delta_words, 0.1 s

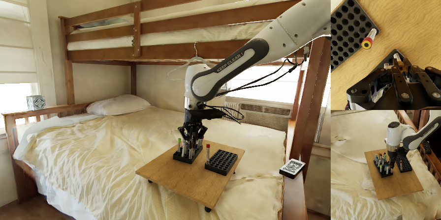R 125 320 731, 0 100 0, -96 0 -28, 16. Camera 617, 1 22 98, 100 -3 0

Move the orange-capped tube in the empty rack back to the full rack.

R right 1 near 1 tipaway 0 close 12
